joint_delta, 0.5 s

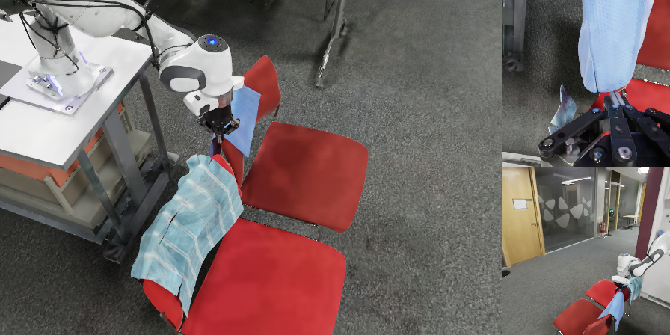R joints 127 -44 -133 -118 -50 138 105, 572 -58 776, 0 0 -100, 98 22 0, 0. Camera 938 -782 1705, -21 56 -80, 94 35 0

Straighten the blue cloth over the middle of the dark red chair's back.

R506507505487505504523499
